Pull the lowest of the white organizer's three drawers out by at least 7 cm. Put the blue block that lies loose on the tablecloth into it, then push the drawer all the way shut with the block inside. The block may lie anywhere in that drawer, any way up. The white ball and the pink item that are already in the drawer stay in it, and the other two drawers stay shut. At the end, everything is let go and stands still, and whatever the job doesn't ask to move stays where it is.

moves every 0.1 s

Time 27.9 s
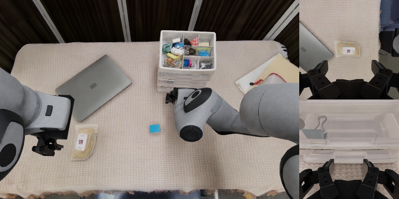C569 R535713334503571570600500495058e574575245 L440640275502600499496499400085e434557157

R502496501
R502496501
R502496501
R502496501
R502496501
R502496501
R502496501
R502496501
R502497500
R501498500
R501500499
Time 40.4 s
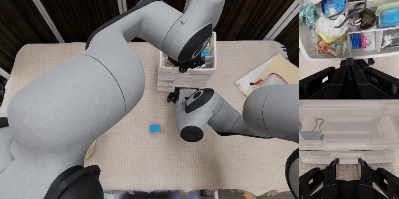C569 R537712334505570571600500493038e575575245 L532663336499600499599501485001e461572244

R497504509 L504534506
R497505508 L504534506
R496505507 L504535506
R496506506 L504535506
R496506506 L504535506
R496506506 L504535506
R496506506 L504535506
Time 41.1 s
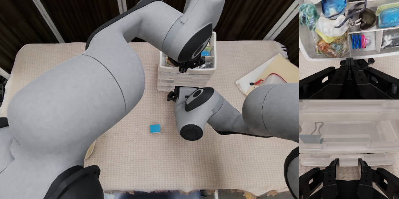C569 R537711336505570571600500493038e575575245 L532663336499600499599501485001e461572244

R497505504 L504535506
R498504503 L504535506
R500503501 L504535506
L504535506
L504535506
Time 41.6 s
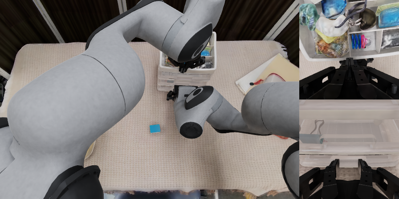C569 R536713337504571571600500494038e575577247 L532663336499600499599501485001e461572244

L504534506
L504534506
R500499499500500500518 L504534506
R500499499500500500518 L504535506
R500499499500500500517 L505535506
R500498500500500500513 L504533505
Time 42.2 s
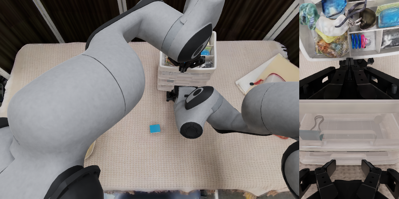C569 R536714336504571570600500494054e576577247 L532663337499600500599501485001e461572244

R500497502 L504534504
R500493504 L504535504
R500492503 L504535504
R500494501 L504535504
R500494501 L504536504
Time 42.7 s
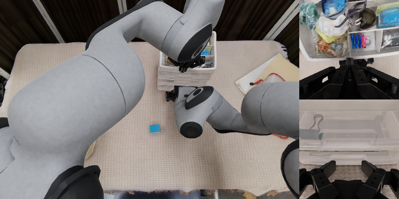C569 R536714336504572570600500494056e576578247 L532663337499600500599501485001e461572244

R500494501 L504536504
R500494501 L504536504
R500494501 L504536504
R500494501 L504536504
R500494501 L504537504
R500495501 L504537504
R500495500 L504536504
R500495500 L504536504
R500496500 L504536504
R500496500 L504536504
R500497500 L504536504
R500497500 L504536504
R500497501 L504536504
R500497501 L504536504
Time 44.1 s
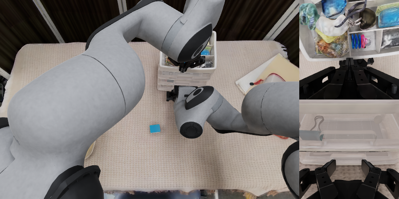C569 R536714336504571570600500494054e576577247 L532663337499600500599501485001e461572244

R500497501 L504537504
R500497501 L504537504
R500498501 L504537504
R500498502 L504537504
R499499500 L504538504
R499500498 L504538503
R499500494 L504538503
R499500490 L504538503
R498500483 L504538503
R498500476 L504538503
R497500470 L504538503
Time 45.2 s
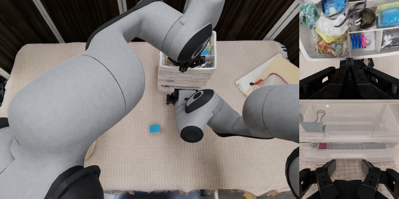C569 R536713332504572569600500494054e576576245 L532663337499600500599501485001e461572244

R497500466 L504538503
R497500463 L504538503
R497500464 L504538503
R498500473 L504538503
R498499476 L504538503
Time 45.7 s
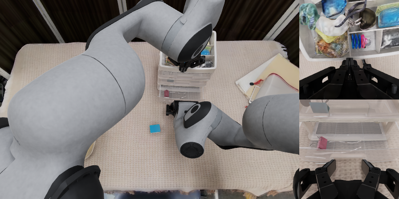C569 R535713319504572569600500494054e574571240 L532662337499600500599501485001e461572244

R498500480 L504538503
R498500482 L504539503
R498501484 L504539502
R498501489 L504539502
R498501491 L504538501
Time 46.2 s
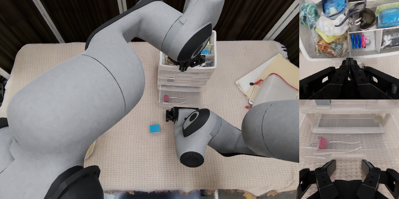C569 R535713313505572569600499494054e573568238 L532662338499600501599501485001e461572244

R499502492 L504538501
R498502491e504500499 L504538501
R498502491e505501500 L504538500
R498503491 L504538500
R499503494 L504539500
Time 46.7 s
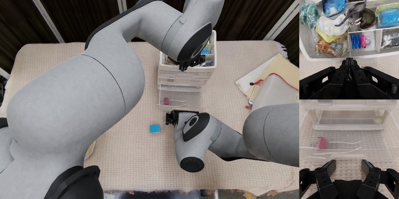C569 R535712310504572569600499494054e573567236 L532662338500600501599501485001e461572244

R499503497 L504539500
R499503500 L504538500
R499503501 L504538500
R499503501 L504538500
R499503501 L504538500
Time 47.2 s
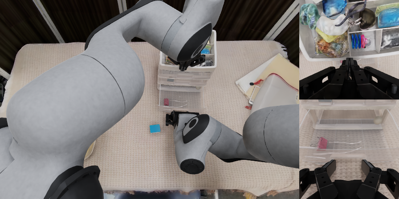C569 R535712309504571570600500494055e573567236 L532662338500600501599500485001e461572244

R499504501 L504538499
R499504501 L504538499
R499504500 L504538499
R499504500 L504538499
R499504500 L504538499
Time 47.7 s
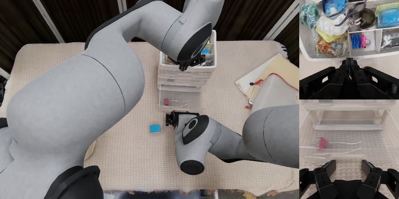C569 R535712310504571571600500494055e573567236 L532662338500600501599500486001e461572244

R499504500 L504538499
R499503500 L503538499
R499503500 L503538499
R499503500 L503538499
R499502500 L503537500
R499502500 L504537500
L504536500
L504536500
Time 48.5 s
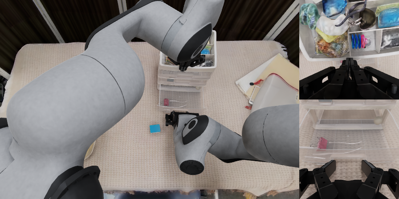C569 R534713310504571571600500494055e574567237 L532662338500600501599501485001e461571244

L504535500
L504535500
L504535500
R500502499 L503521500
R500503499 L502507499
R500504497 L499493497
R500505495 L496479495497501499499
R500506494 L495474494497501499499
R500507489 L485472488498504498499
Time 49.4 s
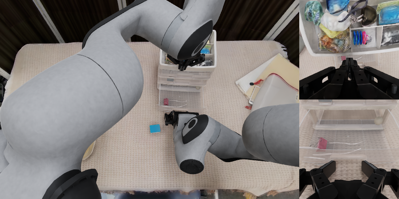C569 R534713310504570571600500494056e574568237 L530658337498600500599502486001e460570242

R499507486 L474476483498507498499
R499507484 L468483479498509497499
R499507482 L460491473498510498499
R499507481 L457495469498511498499
R499506481 L457498468499512497499
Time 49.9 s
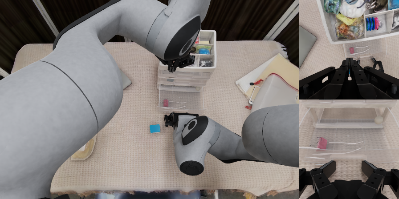C569 R534714309504571570600500494056e574568237 L519652331497600498597502476001e455563235

R499505481 L458499468500513496540
R499504482 L457499469501514496540
R499503482 L457500470501514496540
R500502483 L457500471501514496540
R500502483 L456500472502514496540
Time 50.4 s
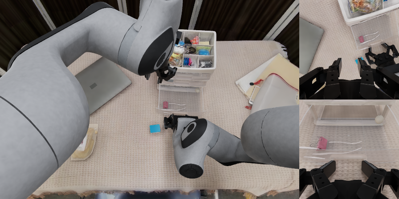C569 R533714307504571570600500494056e574568237 L505652322497600496593501463033e449556224

R501502482 L457500474502514496540
R501502482 L456499474502515496540
R501502481 L456499474502515495533
R501502481 L457499475502515495524
R501502482 L457499476503515495515
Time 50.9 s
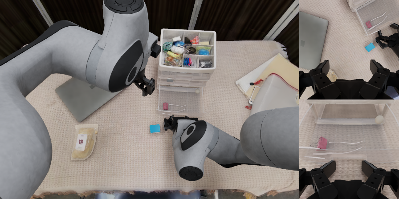C569 R533714305504571570600500494056e573567237 L486651312497600496584500446082e444551210

R501502482 L457500476503515496505
R501502482e502497496 L459500477503515496500
R501502482e502497496 L459500477503515496500
R502502482 L459500477503515496500
R504503483 L462500479503514496500
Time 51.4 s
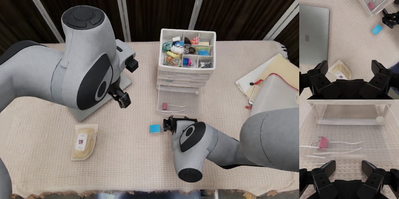C569 R532714304503570571600501495056e573567236 L470651304497600495573499432085e440549198

R505503483 L472500485503511496500
R505504484 L478500488504509496500
R505504484 L482500490504508496500
R505503485 L484501492503508496500
R504502489 L485501493503507496500
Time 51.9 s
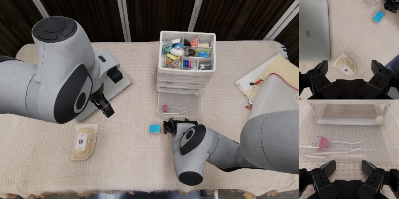C569 R533714302504570571600500495056e574567236 L460650298498600496566498425085e438549190

R504502492 L487501495503506496500
R503502495 L490501497503505497500
R502502496 L492501498503505497500
R502502498 L493501499503505497500
R502502498 L492501499503505497500
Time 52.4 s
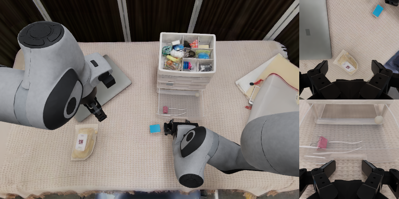C569 R533714301504571571600499495056e573566235 L456650296498600496563498422085e437549186

R501502499 L492501499503504497500
R501502499500501501486 L494501500503503497500
R501502499500500500486 L497501502503502497500
R501502500500500500489 L499501503503502498500
R500502503 L501501504503502498500
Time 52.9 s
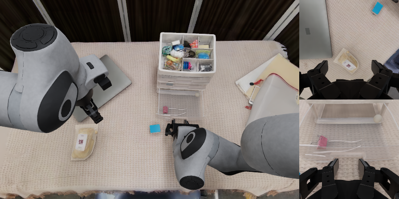C569 R533714299504570571600500494042e573565234 L454650295499600496562498421085e437549185

R501503504 L501501504503502498500
R500500500 L500500500500500500500
L500500500
hold
hold
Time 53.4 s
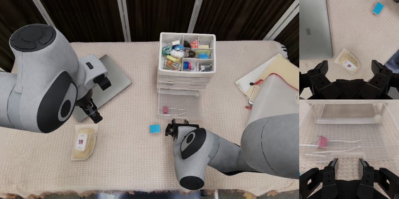C569 R533714299504570571600500494042e573565234 L454650295499600497561498421085e437549185

hold
hold
hold
hold
hold
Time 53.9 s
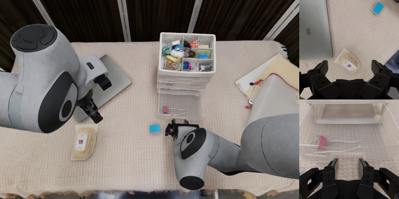C569 R533714299504570571600500494042e573565234 L454650295498600497561498421085e437549185

hold
hold
hold
R499495489498499500500
R497489478497498500500
R489474469493496500530
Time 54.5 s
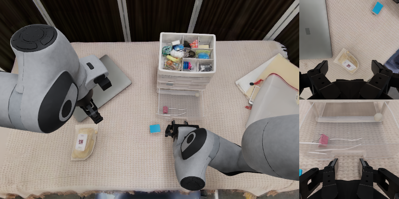C569 R533713297502573569600501495044e572564232 L454650295499600496561498421085e437549185

R482460465491495499530
R471455473491493498527
R465455483493492497518
R463462490494492496509
R470474495496493497500
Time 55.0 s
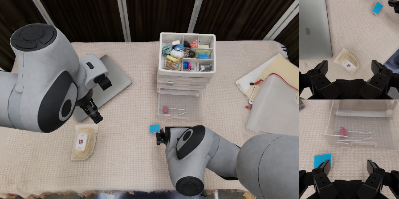C569 R522702287498582558600502501072e563555219 L454650295499600496561498421085e437549185

R471483499496493497500
R472490502496494498500
R473493502496494498500
R474495503497494499500
R477497503497495499500
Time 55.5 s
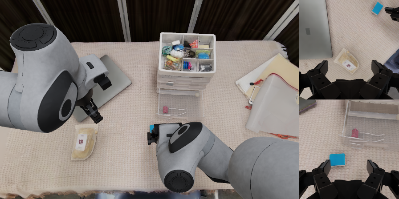C569 R514698287497584553600500506072e559554216 L454650295499600496561498421085e437549185

R480499502497495499500
R481500502497496499500
R482501502497496500500
R482501502497496500500
R482501502498496500500
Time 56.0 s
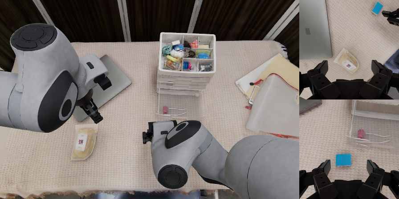C569 R510698287496586551600500508072e559554216 L454650295499600496561498421085e437549185

R485501501498496500500
R488501501499497500500
R490502501
R492502501
R492502501
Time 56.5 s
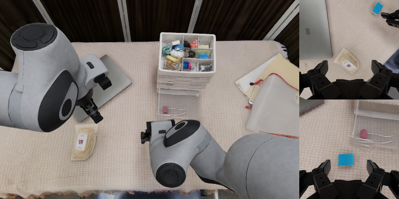C569 R508698287495586550600500509072e559555217 L454650295499600496561498421085e437549185

R492501501
R492501501
R495501501
R497501501
hold
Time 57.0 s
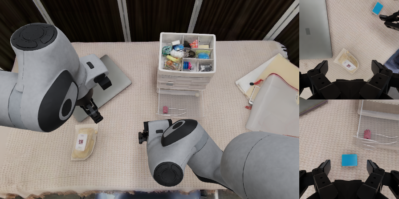C569 R506698287494587549599500511072e559555219 L454650295499600496562498421085e437549185

hold
hold
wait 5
R501509504
R500519508
R499530511
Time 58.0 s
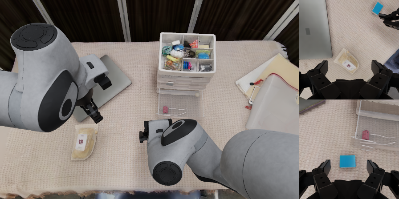C569 R507700289496586550599498511072e560557221 L454650295499600496562498421085e437549185

R496538513
R495538512
R493536510498500503500
R493528507499500504500
R492521505500500503500
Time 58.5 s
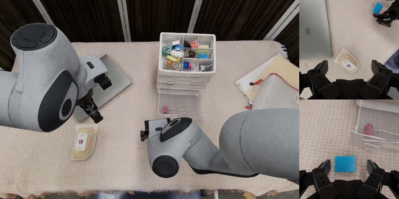C569 R508711291497587549599497512072e566564235 L454650295499600496562498421085e437549185

R493513504501500503500
R494507504501500503500
R494502504502500503460
R496500504502501503460
R496499504502501502460
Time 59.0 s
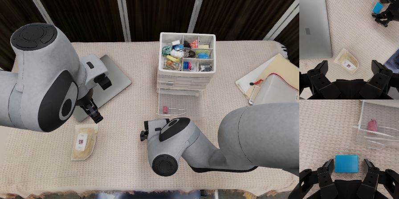C569 R507715291496588548599498512059e567568238 L454650295499600496562498421085e437549185

R497498504502501502460
R500499505502501502460
R504500505502502501460
R503501504501501502460
R502501503501501502460
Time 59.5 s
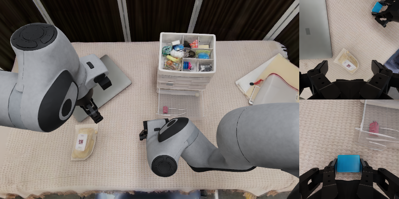C569 R506714292495587549599499512041e566567238 L454650295499600496562498421085e437549185

R501501502
hold
hold
hold
R500487500
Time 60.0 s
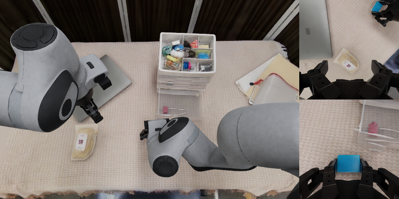C569 R506714292494587550599500511041e566567237 L454650295499600496562498421085e437549185

R500473500
R500452500
R500432499
R511426507501500498490
R523430512502501497490
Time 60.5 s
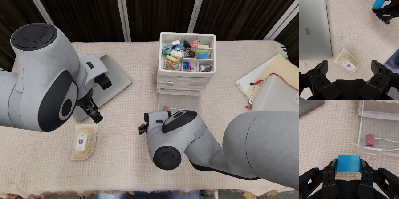C569 R505703295493588547600503509041e564561230 L454650295499600496562498421085e437549185

R536451516502502496490
R542472518500503497490
R543488518499503498490
R540497519497504499490
R535498522497503500490
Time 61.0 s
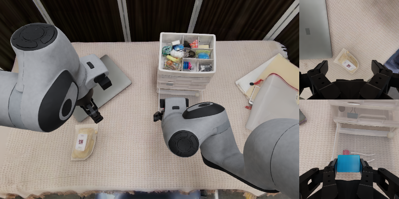C569 R522693305501587549600498502041e564556220 L454650295499600496562498421085e437549185

R527498524498503502490
R515497519498501503490
R510497517498500503490
R507496515498499503490
R506495514499499502490
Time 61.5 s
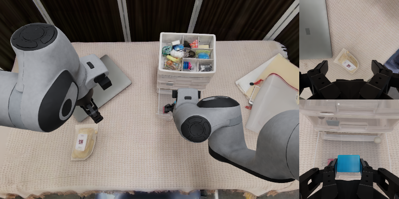C569 R532694312504588548600498497041e568558223 L454650295499600496562498421085e437549185

R505494513499499502490
R503494511
R501494510500499503490
R499494509
R499493509500499503490
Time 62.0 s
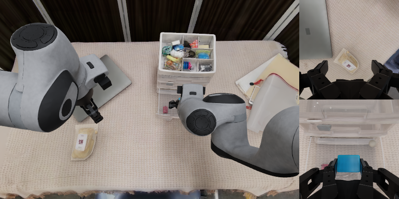C569 R536695315504588547600498494041e571559225 L454650295499600496562498421085e437549185

R499493509
R498492508
R496492506
R494492504
R492491503500498502490
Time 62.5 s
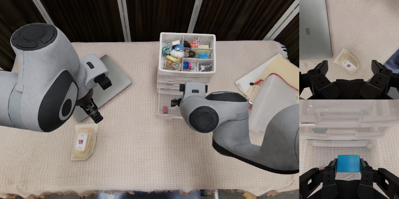C569 R538695317505588547600498494041e572560226 L454650295499600496562498421085e437549185

R491491502500498502490
R491490502500498502490
R492490502500497502490
R493491502
R495492501
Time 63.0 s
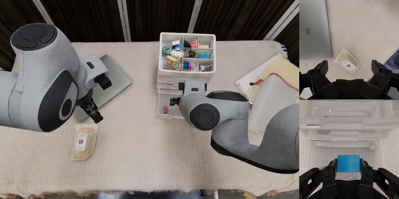C569 R536694318502589546600500495041e572560226 L454650295499600496562498421085e437549185

R498494500
R500496499
R501497498
R502499498
R501500497
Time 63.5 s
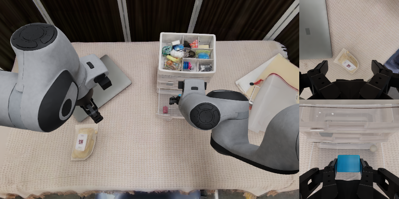C569 R536693319502588547600500496041e572559225 L454650295499600496562498421085e437549185

R501501497
R501501497
R501501497
hold
hold
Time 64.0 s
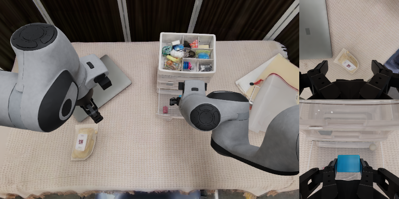C569 R536693318502588547600500496041e572559225 L454650295499600496562498421085e437549185

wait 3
R500511504
R500522508
R500523508
R500530512
R500532515
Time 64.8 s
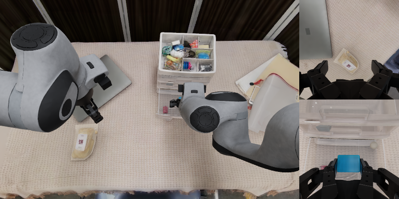C569 R536697317502589546600500497041e573561228 L454650295499600496562498421085e437549185

R499532516
R498527515
R498525514
R498522513
R498521512
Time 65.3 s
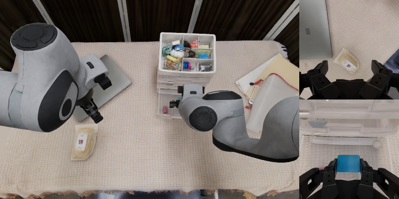C569 R537703318501589546600500497041e577565233 L454650295499600496562498421085e437549185

R498520512
R498520511
R498519511
R498517510
R498515510
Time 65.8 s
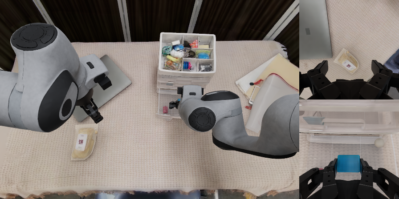C569 R537707319501589545600501497041e579568236 L454650295499600496562498421085e437549185

R498514510
R498512510502502499519
R498510510502502499519
R498509510502501499519
R498509510502501499512
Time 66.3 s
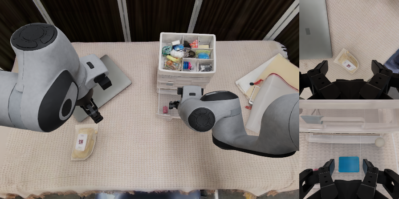C569 R537708319501589546600501496058e579569237 L454650295499600496562498421085e437549185

R498509510
R497509508
R498507506
R499504503
R501501502
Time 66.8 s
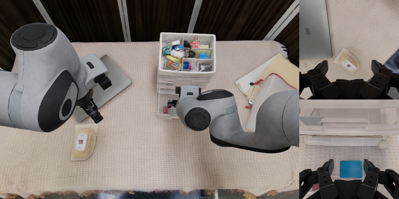C569 R536710321502588547600500496060e579571239 L454650295499600496562498421085e437549185

hold
R501498499
R500498499
R500498498
R500498498
R500498498
R500498498
R500498498
R500498498
R500498498
R500498498
R500498498
R500498498
R501498498
R501499499
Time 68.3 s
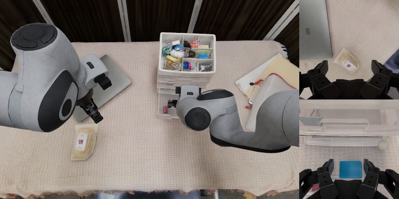C569 R536710321502588547600500496060e579571239 L454650295499600496562498421085e437549185

hold
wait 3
R500486497
R500472494
R499457485
R500447476501500499500
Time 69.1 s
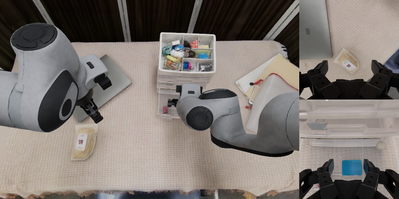C569 R535706321501588547600502495060e577568236 L454650295499600496562498421085e437549185

R501457463503499498500
R502471453505499497500
R502484447505500497500
R501495445505501498500
R500501447506501499500
